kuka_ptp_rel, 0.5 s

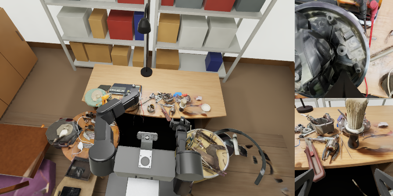R joints 5 4 -2 -105 -6 -1 32, 436 -230 78, 92 0 -39, -1 -100 -3, 99. L joints 61 -14 -73 58 72 52 -67, 586 140 68, 18 4 -98, 20 -98 0, 0. Camera -190 -6 1283, 56 3 -83, 9 -100 2

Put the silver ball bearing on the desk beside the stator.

L: PTP_REL {A1 0.80, A2 0.21, A3 0.21, A4 -1.83, A5 0.03, A6 -1.54, A7 -0.31}
L: GRIP(0.6)
